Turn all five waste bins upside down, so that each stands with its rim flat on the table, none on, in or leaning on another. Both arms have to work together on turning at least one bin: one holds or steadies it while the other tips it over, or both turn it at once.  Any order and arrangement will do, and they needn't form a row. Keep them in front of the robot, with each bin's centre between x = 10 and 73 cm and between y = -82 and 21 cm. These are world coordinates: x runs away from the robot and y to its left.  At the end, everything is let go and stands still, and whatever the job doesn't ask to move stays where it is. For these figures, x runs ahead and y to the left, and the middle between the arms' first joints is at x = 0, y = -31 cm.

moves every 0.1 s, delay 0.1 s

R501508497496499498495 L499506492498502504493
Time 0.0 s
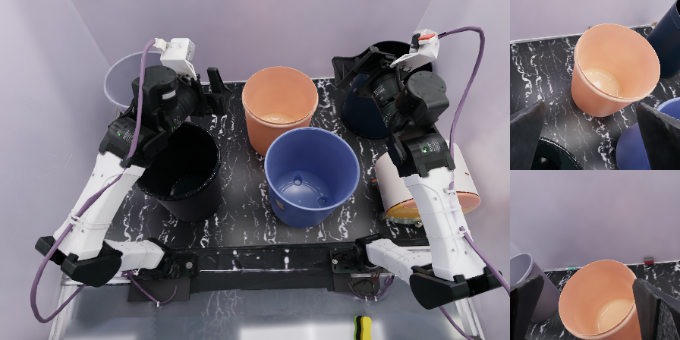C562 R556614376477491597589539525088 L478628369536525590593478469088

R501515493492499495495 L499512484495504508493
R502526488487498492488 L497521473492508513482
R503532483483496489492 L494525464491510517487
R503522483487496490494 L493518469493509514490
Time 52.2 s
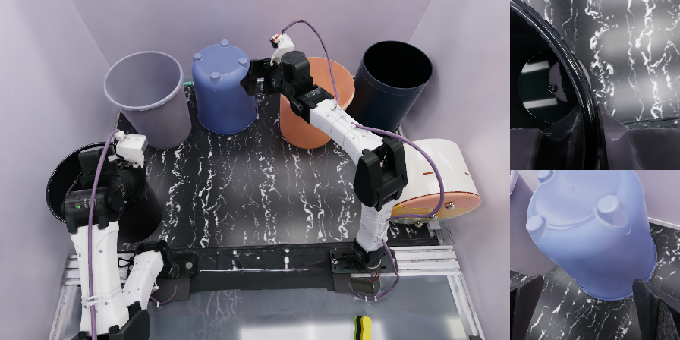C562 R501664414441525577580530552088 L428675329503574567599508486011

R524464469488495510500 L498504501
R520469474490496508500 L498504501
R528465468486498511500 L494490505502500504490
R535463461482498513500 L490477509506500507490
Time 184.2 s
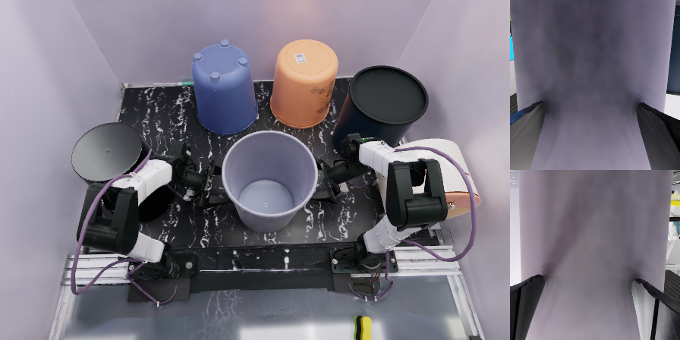C562 R535702339417553483525507403086 L486701336586550491512496599088

R483442498523496519500 L518448497530507488500
R484449499524494520500 L518457499532508488500
R485455500525492522500 L518464501534509489500
R485457498526490523500 L518470501535510489500
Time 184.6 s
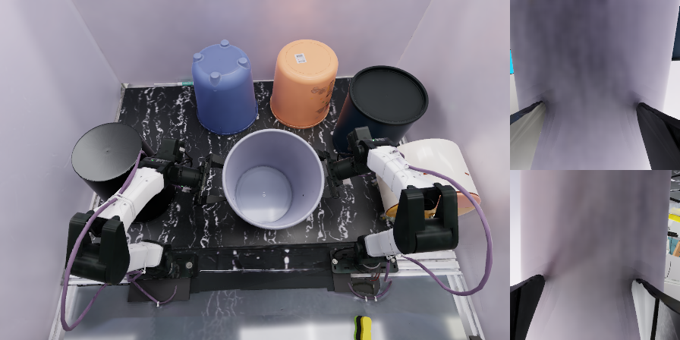C562 R535693339416554495525530408086 L486690335588547502512474596088

R486457495527489524500 L517472501537510489500
R486457492529487525500 L517473500539511489500
R486457489530485526500 L516473500541512490500
R486458489531483525500 L516472500542513490500
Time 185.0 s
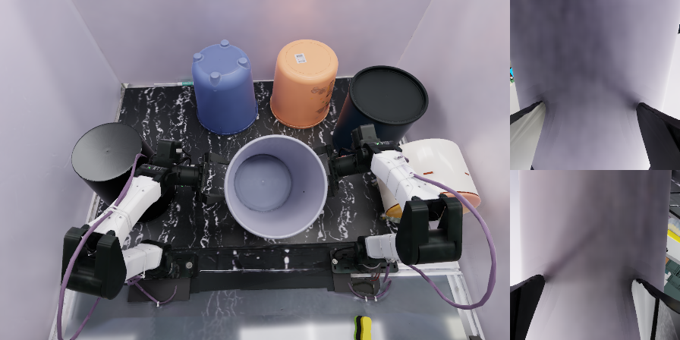C562 R535689341413550504525551418086 L487686336590542511512452587088

R487460487532482524500 L516472499542513491500
R487461485533480523500 L515473499543514491500
R487462483534480522500 L515474498543513492500
R488463482534480521500 L515475499544513494500
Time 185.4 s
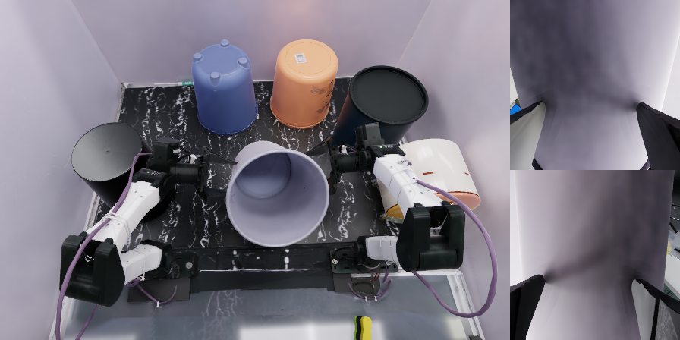C562 R535685342409541510525572435086 L488682336593534515514430570088

R488465481534480519500 L514476500544512495500
R488466480535479517500 L514476501544511496500
R489469480535480516500 L513477502544510497500
R489471480535480514500 L513479502545508498500
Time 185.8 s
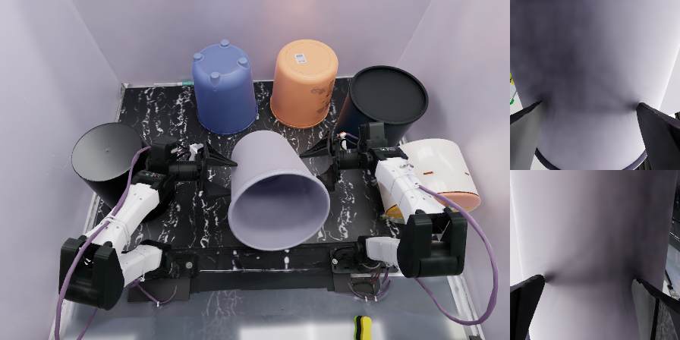C562 R535681342406532513524588459086 L488679335595526516516413546088

R489473480536481513500 L513479503545507498500
R490475480536482511500 L513479504545507498500
R490478480536483510500 L512480505545506499500
R490480480536483508500 L512481505545506499500
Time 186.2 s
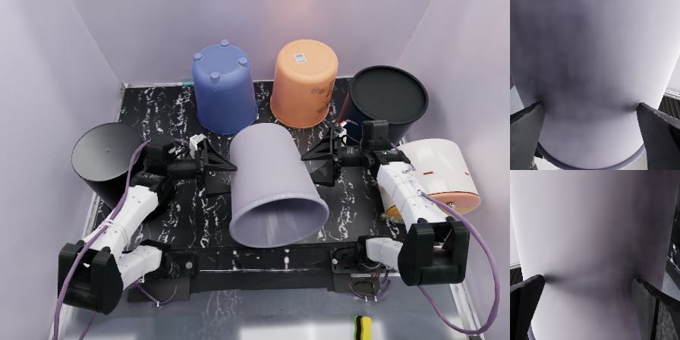C562 R535677341404524514522597488087 L488676334596521516518403518088

R490482481536483507500 L512480506545505499500
R490484482537484506500 L512480506545505499500
R489486482537484505500 L511480506545504498500
R489488482537485504500 L510481505545504498500
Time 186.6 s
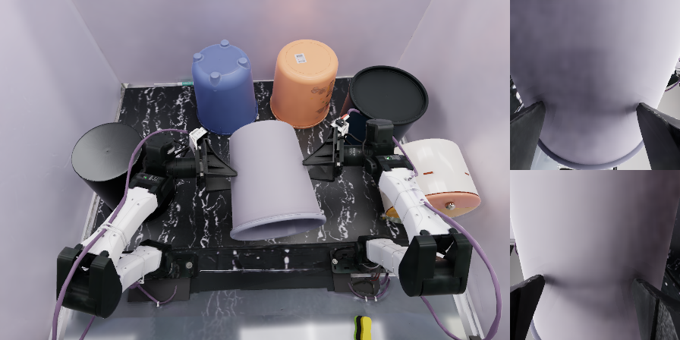C562 R535674340403518515521596516087 L488675333597518516520403489088

R489489483538485503500 L510480505545504498500
R489491484538485503500 L510480504545505498500
R489492484538486502500 L510481504545505498500
R489494485538486501500 L510482502546506498500
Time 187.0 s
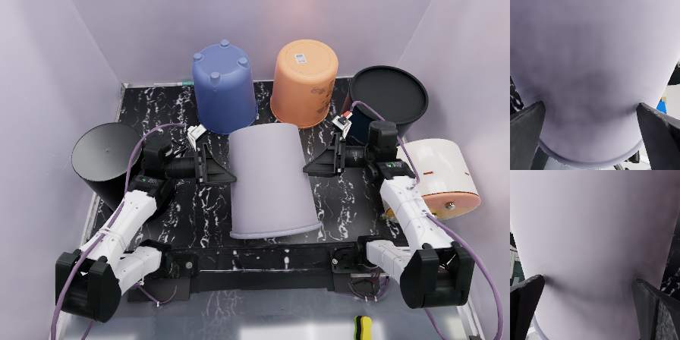C562 R534673338402515516520588544087 L488675333597515517520410461088

R489495486538486501500 L511482501546507498500
R489496487538486500500 L511483500546507498500
R490498487538487500500 L511484499546508499500
R490499487538487499500 L511485497546508499500
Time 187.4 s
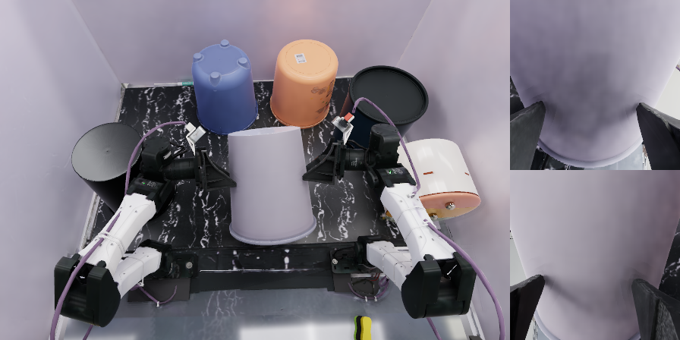C562 R534673336402512515519571568087 L488676333598512518521425437088

R490500487538488499500 L511485496547509499500
R490501488538488499500 L511487495546509499500
R490503488537489499500 L511488495546509499500
R490504489537489499500 L511490494546509498500
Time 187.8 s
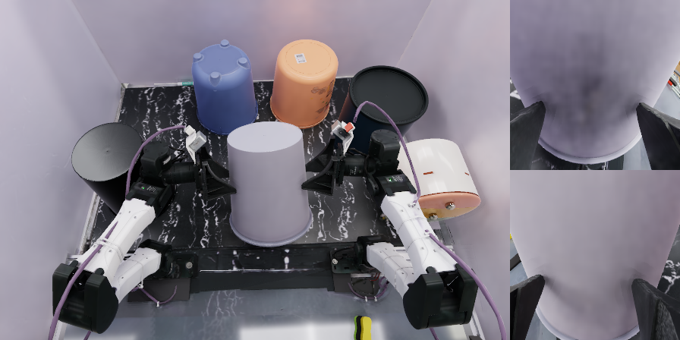C562 R534675334402512514518547586087 L488678332598512518521447418088

R490503490538490500500 L511490494547509498500
R490504491539490500500 L512491493548509497500
R491504491540490501500 L512490493548509497500
R491507493537490501500 L512494494545509496500
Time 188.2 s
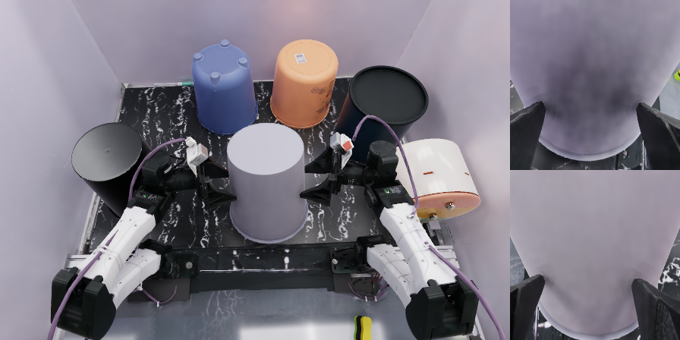C562 R533680333402511516518522596087 L487682332598511519521472406088

R491510495535490502500 L512497495542509496500
R491512497525491502500 L512500497532509495500
R491513499517492502500 L512500499524508495500
R492502499513492503500 L512491499520508494500
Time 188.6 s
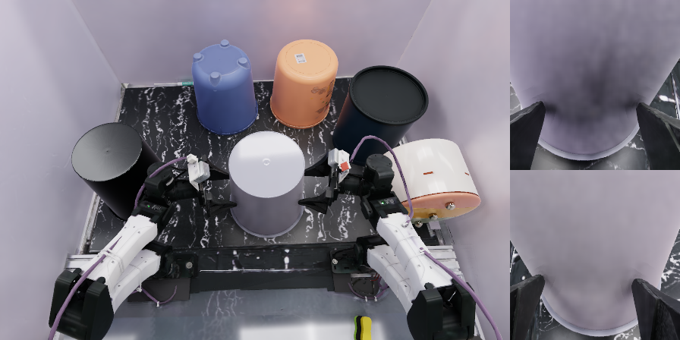C562 R533689332402509517517503599087 L487690331598508520521493402088

R492500499511493503500 L511490499516507495500
R492499499510493503500 L510488498515507495500
R493500498508493502500 L510489497514508495500
R494499499507494502500 L509489497513507495500
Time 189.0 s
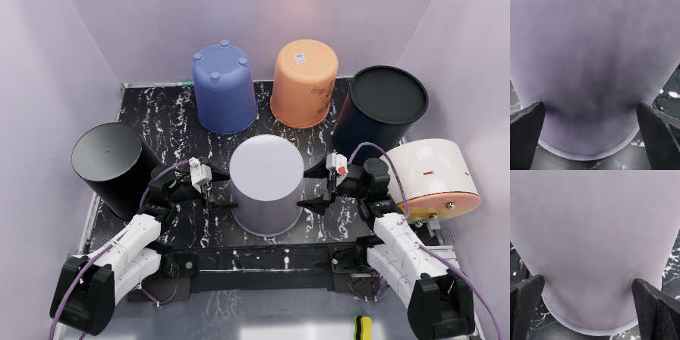C562 R533693333402509517518501598087 L487694333597508521522495403088

R495498499506494502500 L508490497511507496500
R496498499506495502500 L507491497510506496500
R496499500506495502500 L506493497508506497500
R497501500505496501500 L505495498507505497500
